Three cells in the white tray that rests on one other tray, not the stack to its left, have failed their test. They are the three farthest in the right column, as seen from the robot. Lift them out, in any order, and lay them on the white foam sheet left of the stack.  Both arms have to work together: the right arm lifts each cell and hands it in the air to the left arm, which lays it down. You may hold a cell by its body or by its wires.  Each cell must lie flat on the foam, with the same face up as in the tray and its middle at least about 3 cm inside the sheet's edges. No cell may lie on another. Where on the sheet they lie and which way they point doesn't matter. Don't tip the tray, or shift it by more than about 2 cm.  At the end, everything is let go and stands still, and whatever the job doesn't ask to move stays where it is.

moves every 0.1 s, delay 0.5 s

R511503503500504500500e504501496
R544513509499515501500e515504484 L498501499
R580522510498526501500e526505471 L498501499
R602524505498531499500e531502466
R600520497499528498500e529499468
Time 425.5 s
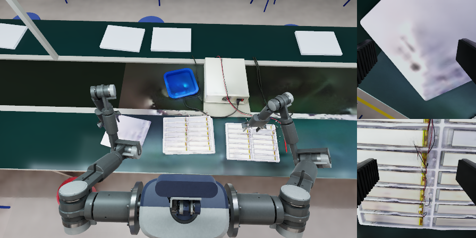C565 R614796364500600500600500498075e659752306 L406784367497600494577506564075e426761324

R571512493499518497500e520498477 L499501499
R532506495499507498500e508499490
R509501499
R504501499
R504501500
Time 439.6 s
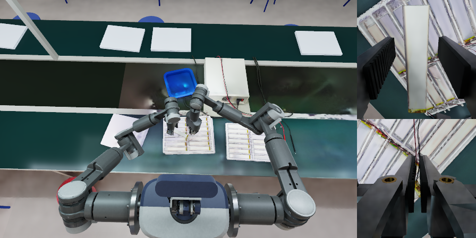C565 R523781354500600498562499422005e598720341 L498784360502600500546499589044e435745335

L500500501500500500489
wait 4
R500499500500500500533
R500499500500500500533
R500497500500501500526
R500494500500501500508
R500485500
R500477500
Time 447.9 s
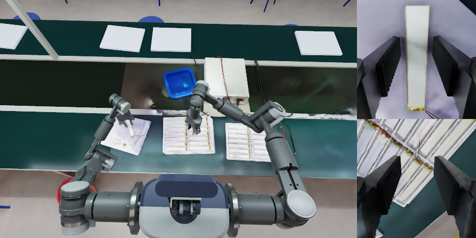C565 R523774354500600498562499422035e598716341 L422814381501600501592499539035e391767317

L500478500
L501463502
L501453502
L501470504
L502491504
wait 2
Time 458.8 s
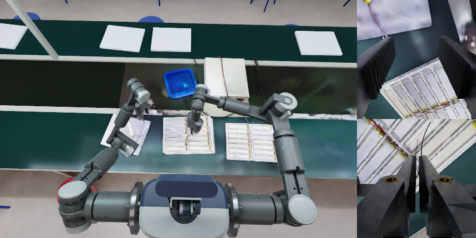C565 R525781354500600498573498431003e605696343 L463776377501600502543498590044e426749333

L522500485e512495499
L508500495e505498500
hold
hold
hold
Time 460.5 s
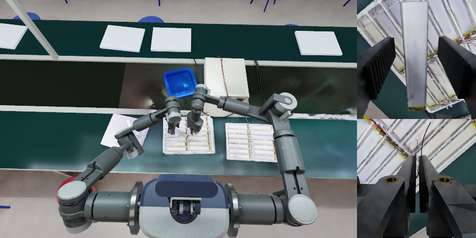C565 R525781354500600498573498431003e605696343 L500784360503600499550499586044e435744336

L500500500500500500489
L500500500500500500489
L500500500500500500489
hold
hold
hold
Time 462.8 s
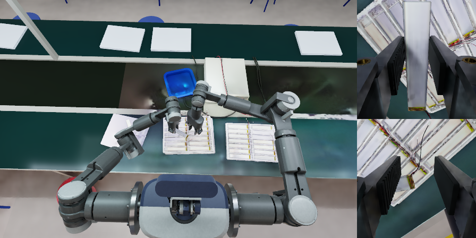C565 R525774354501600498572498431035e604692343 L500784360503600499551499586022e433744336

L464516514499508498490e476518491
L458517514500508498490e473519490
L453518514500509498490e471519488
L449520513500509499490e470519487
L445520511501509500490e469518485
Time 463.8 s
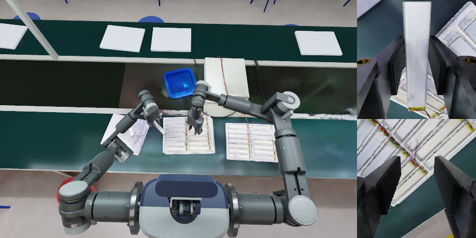C565 R525774354501600498572498431035e604692343 L468797373508600497574496567022e414758329

L446512498501508503490e476508484
L451509497501506503490e479507485
L457507496501505503490e482506487
L466505496500505502490e486504489
L475504496500503502490e490503492
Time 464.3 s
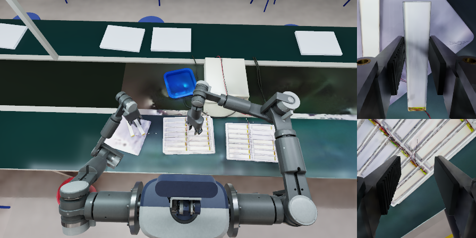C565 R525774354501600498572498431035e604692343 L436805377506600500586495551022e398765320

L485502498e494502495
L495501499e497501498
hold
hold
hold
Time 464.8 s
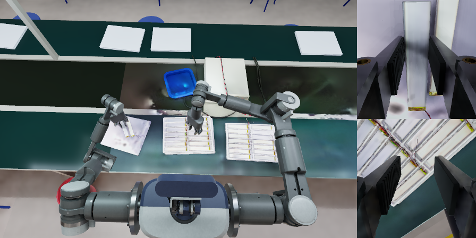C565 R525774354501600498572498431035e604692343 L413809377501600501592499539022e389768314

hold
L500504500
L500508500
L500509499
L500509499
L499507499
L499505499
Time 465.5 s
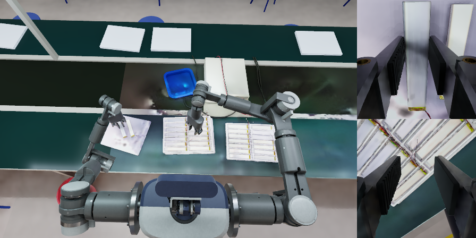C565 R525774354501600498572498431035e604692343 L411810376500600501592499540022e387769313

L500502500500501500515
L500500499500501500515
L500500499500500500512e505502499
Le505502500
hold
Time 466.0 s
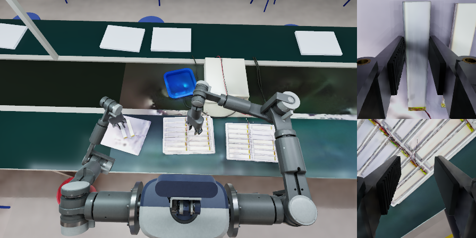C565 R525774354501600498572498431035e604692343 L411814376501600501592499540022e387770311

hold
hold
L500489500
L500478500
L501463502
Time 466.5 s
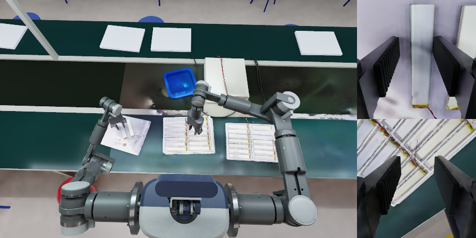C565 R525774354501600498572498431035e604692343 L410814376500600501592500539035e387770311

L500453503
L501470504
L501491504
hold
hold
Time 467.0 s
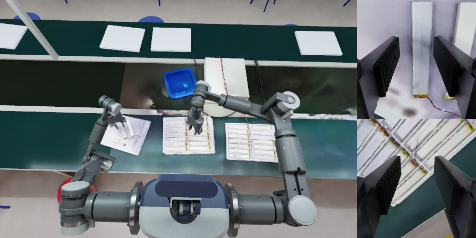C565 R525774354501600498572498431035e604692343 L410806375499600500592501539035e388768313

R503501503e504501500
R512504512499500501500e512502500
R525508524e524504500
R539512535499502501500e535505499
R553515542498503502500e545507496
R568518547499504502500e553508493
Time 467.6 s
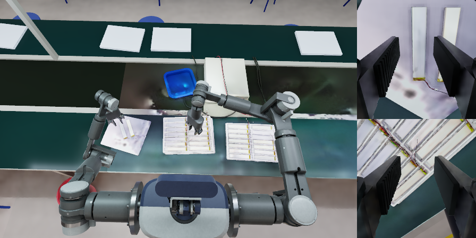C565 R525774354501600498572498431035e607693343 L410798376500600501592500539035e389765318

R582522548499505502500e558508488
R595525545499505501500e561508483
R606526541500505500500e562508478
R614526532500504500500e562508473
R619526521500505500500e560507468
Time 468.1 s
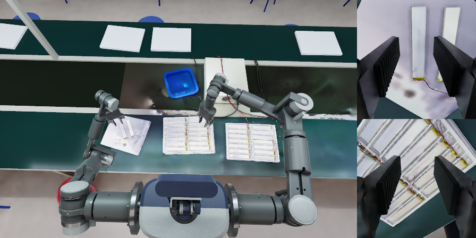C565 R544779370498600497572499431035e621695341 L410798376500600501592500539035e389765318

R620525511500505499500e556506464
R617523501501505498500e550504463
R609520493501505498500e544502463
R597517486500504497500e536502466
R580513484500503497500e527501471
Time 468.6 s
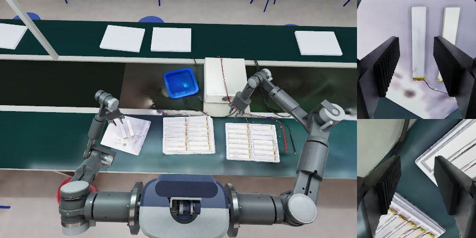C565 R596792390495600497570501428035e652699331 L410798376500600501592500539035e389765318

R559509485e520500477
R534505490e512500486
R514502495e505500494
R503500499
hold
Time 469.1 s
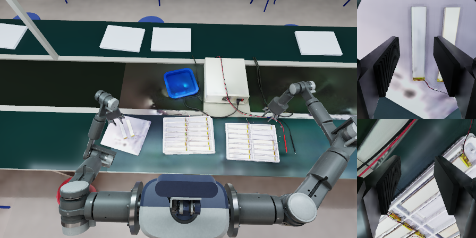C565 R650803388498600498566500425035e674701313 L410798376500600501592500539035e389765318

hold
hold
hold
R500506498500501499482 L500500500500495500511
R499511496500501499482 L500500499500490500511
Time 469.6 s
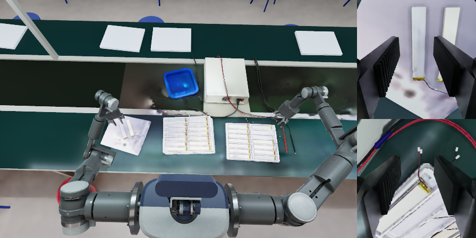C565 R663805385499600498565499424035e679701308 L410798376500600501592500539035e389765318

R499510497500500500488 L501500500500489500507
R500508499 L501500500500489500500
R500507499 L501500500500489499500
R499505500 L501500500500489499500
R500504500 L501500499500489500500e516504500
R500503500 L501500500500489500500e518504500
R500502500500500500485 L504501500500494499500
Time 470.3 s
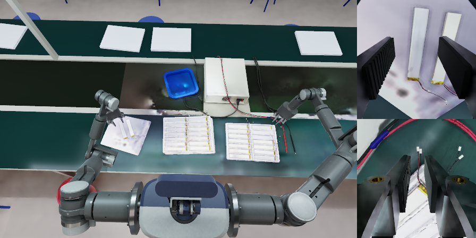C565 R663808384500600498564499423015e679702307 L410798376500600502585500552044e392766318

R500500500500500500485 L502500500
R500500500500500500492
hold
hold
hold
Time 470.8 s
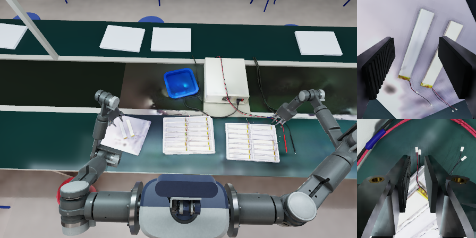C565 R663810384499600498564499423008e679703307 L410797376500600502573499568044e398767318

R500497500 L500496500500494500500
R499494501 L500492500500489500500
R499490502 L501485501500489500500
R499487503 L501479501500489500500
R500477503 L502472502500489499500
R500469503 L502468502501489499500
R500461505 L502465502501489500500
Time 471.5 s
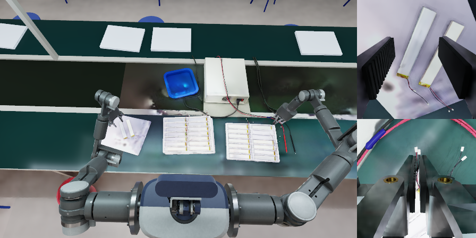C565 R663810384499600498564499423003e679703307 L410797376500600501568499573044e399767318

R500455504 L502463502501489500500
R500472503 L501478502501494500500
R500492503 L501493503
hold
hold
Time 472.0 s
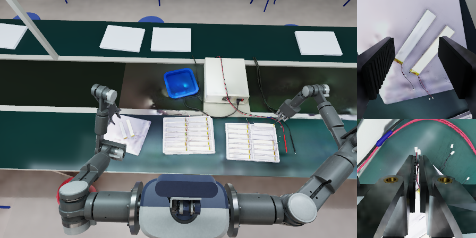C565 R663797384500600497565498424003e679698307 L410782375499600500548500588044e405761325

hold
R497499501e499500502
R489499503500501500497e496500505
R477499506500502500497e492500510
R465499509500502501497e487500515
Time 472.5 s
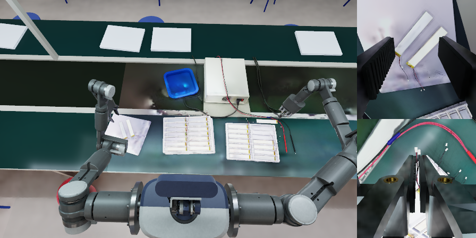C565 R663789385500600498565499424003e679694307 L410776376499600501544499590044e407757329

R455498510500502501497e483500519
R446497510500503500497e479500522
R437497509500503500497e474500525
R430496507500503500497e470500527
R424496503499503500497e467500528
R419496499499503501497e464499527
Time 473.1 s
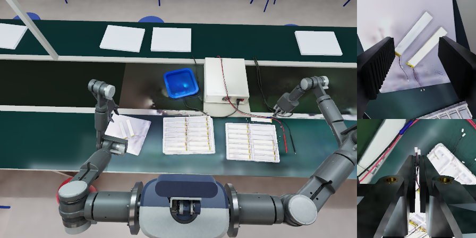C565 R653789388499600498561499421003e675694312 L410776376499600501544499590044e407757329

R417495494500504501497e462499525
R417495488500504500497e460499524
R417495483500504500497e457499523
R418495478500504500497e455499521
R421495473500503500497e454499518
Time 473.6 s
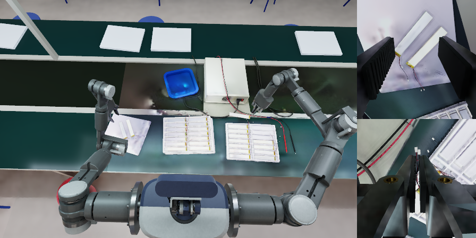C565 R618787391499600497553498415003e661694325 L410776376499600501544499590044e407757329

R425495469500503499497e454499515
R431495467500503499497e455500513
R436496465500503500497e458500509
R443497464501503500497e461499507
R451496466501502500497e464499505
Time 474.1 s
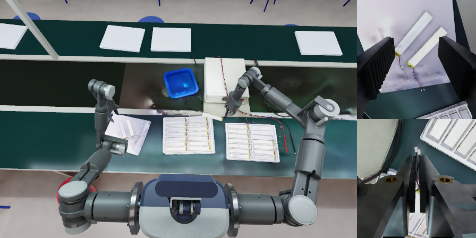C565 R575785384498600497542498409003e640694336 L410776376499600501544499590044e407757329

R458496468500502500497e468499503
R465498471500502500497e472499502
R473498476500501500497e478500501
R481498483e484500500
R489499490e491500500
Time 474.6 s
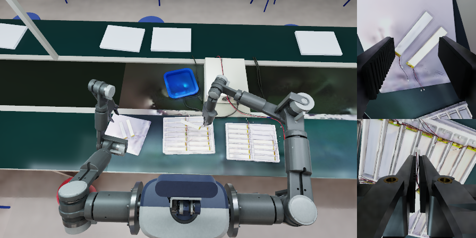C565 R539782365499600498533498406003e617693342 L410776376499600501543499590044e407757329

R496500496e496500500
hold
hold
hold
hold
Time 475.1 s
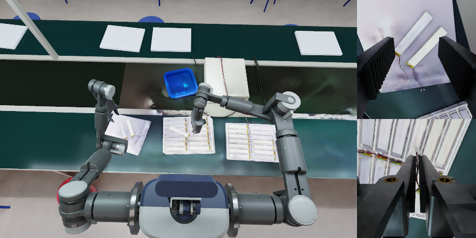C565 R527781355500600498530498405003e607693343 L410776376499600501543499590044e408757329

L505500501e502500500
L518501504500501500500e507499502
L535500507e513497504
L551500508500502499500e519495505
L565500507e524494506
L575499502e529492506
L581499496501503499500e532491505
L585499489e533490504
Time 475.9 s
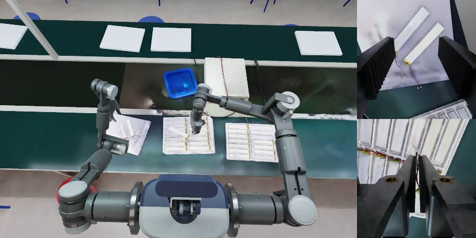C565 R527781355500600498530498405003e606693343 L415776377499600501543499590044e410756329

L584499482e534488504
L579499476499501501500e534487503
L571499472e532487502
L560499472500501501500e528488500
L547499475e523490499
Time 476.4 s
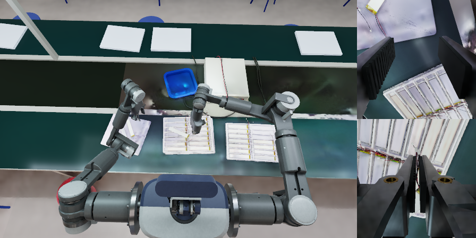C565 R527781355500600498530498405003e606693343 L453776378501600502544498590044e423752332

L535499479500500501500e518492499
L520500487e510495499
L507500496e504498500
hold
hold
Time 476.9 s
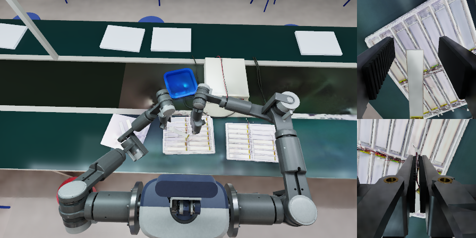C565 R527781355500600498530498405003e606693343 L490776364501600501544499590044e439746333

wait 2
L502507501e491500503
L504523501500499498500e475500508
L501527500499498498500e471500509
L495514501e485500505
L496503502
hold
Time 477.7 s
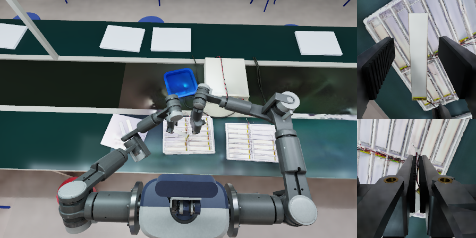C565 R527781355500600498530498405003e606693343 L499777359501600501544499590044e442744333

hold
hold
L500500500500500500466
L500500500500500500466
L500500500500500500477
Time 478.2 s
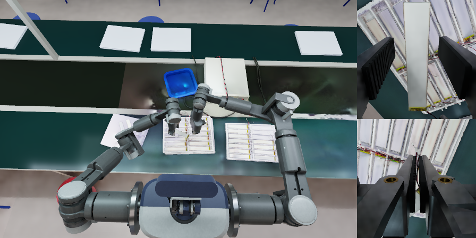C565 R527781355500600498530498405003e606693343 L500784359503600500543499590044e435744335

L500500500500500500489
L500500500500501500489
L500500500500501500489
hold
hold
hold
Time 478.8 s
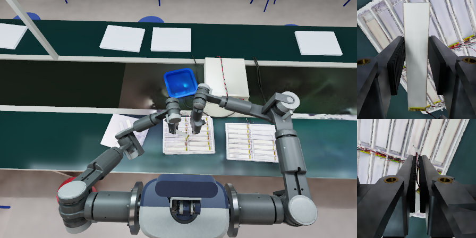C565 R527781355500600498530498405003e606693343 L500784359503600500543499590022e435744335

hold
R500499500500501500534
R500499500500501500534
R499497500500500500528
R500494500500500500509
R500485500
R500477500
R499485501
R499495501
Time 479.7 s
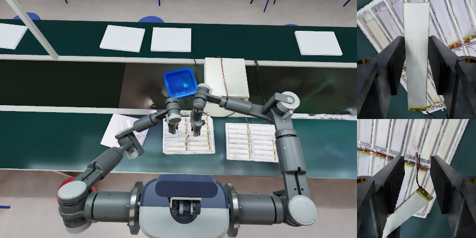C565 R527781354500600498530498405031e606693343 L500784359503600500543499590022e435744335

hold
hold
L498501500e499501500
L495502502500501500490e497503499
L490505505499503499490e493506498
